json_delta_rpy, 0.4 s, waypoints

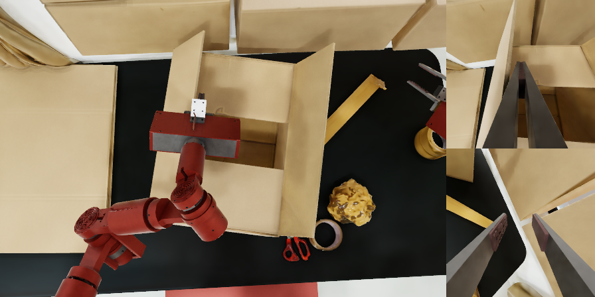R 643 -426 241, 73 43 -53, 68 -41 60, 39. L 571 95 342, 73 -6 -68, -13 -99 -5, 0. Camera 285 60 1221, 20 -1 -98, -4 -100 0

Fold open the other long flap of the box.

{"right": {"position": {"x": 0.2, "y": 0.3, "z": 0.1}, "rotation": {"roll": -0.1, "pitch": -0.1, "yaw": -0.2}}, "left": {"position": {"x": 0.8, "y": 20.0, "z": 10.0}, "rotation": {"roll": 0.1, "pitch": 0.1, "yaw": 0.0}}}
